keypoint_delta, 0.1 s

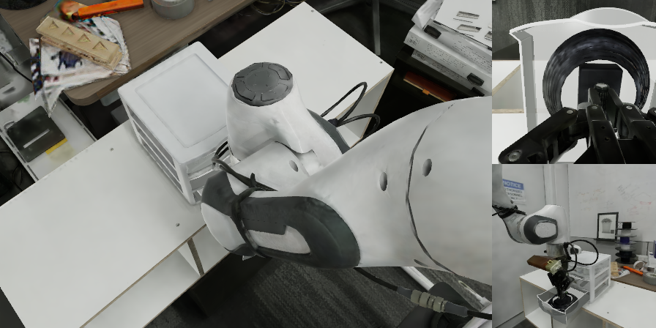R 23 726 301, 2 100 0, -76 1 -65, 13. Camera 786, 0 89 46, 100 0 0

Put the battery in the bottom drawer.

R503505499486500489505499506
